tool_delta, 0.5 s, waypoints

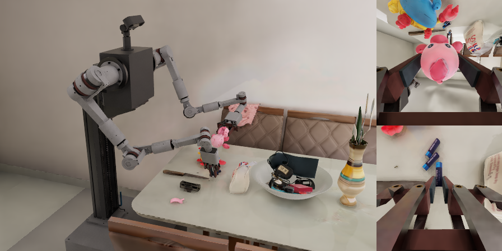R 133 885 1686, 18 91 39, 90 1 -43, 13. L 200 754 1937, -47 29 -83, 87 0 -49, 64. Camera 926, 0 34 94, 100 0 0

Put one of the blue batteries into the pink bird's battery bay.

R632486377496514506495 L500500500500500500458
